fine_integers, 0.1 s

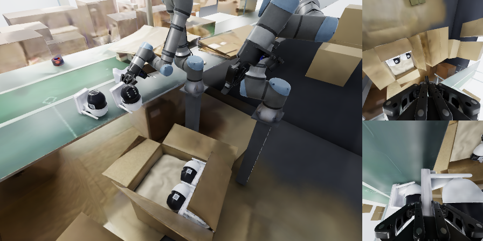R 445 -526 139, 77 -6 -64, 8 100 0, 25. L 505 150 403, 50 -26 -82, 84 -8 54, 0. Camera 1049 344 756, -61 -43 -66, -57 82 0
44471,-52562,13905,910,22628,-387,2516,50463,14999,40343,19495,16734,3050,0

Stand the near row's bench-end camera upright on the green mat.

39533,-62768,12322,2299,21598,-2573,40,50470,14997,40342,19489,16744,3047,0
